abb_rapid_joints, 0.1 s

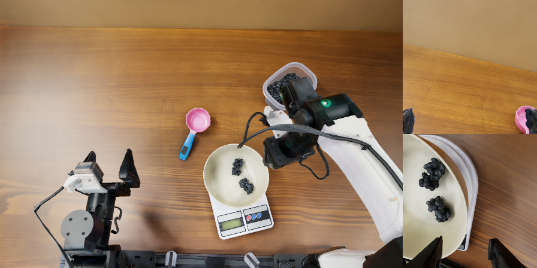R joints 16 92 73 -73 -12 -5, 254 -138 146, -9 20 -98, 34 -91 -22, 34. L joints 2 2 1 -5 3 -13, 245 248 188, 100 -1 -10, 1 -97 23, 88. Camera 71 33 827, 34 1 -94, 2 -100 0
T_ROB_R: MoveAbsJ [16.2,91.8,72.7,-72.6,-12.2,-5.0], vmax, fine, tool0;
T_ROB_R: g_MoveTo 33.6;
T_ROB_L: MoveAbsJ [2.4,1.7,0.8,-5.2,2.8,-13.0], vmax, fine, tool0;
T_ROB_L: g_MoveTo 88.4;

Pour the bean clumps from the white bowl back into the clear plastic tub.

T_ROB_R: MoveAbsJ [16.0,92.7,72.6,-72.2,-12.4,-5.7], vmax, fine, tool0;
T_ROB_R: g_MoveTo 34.6;
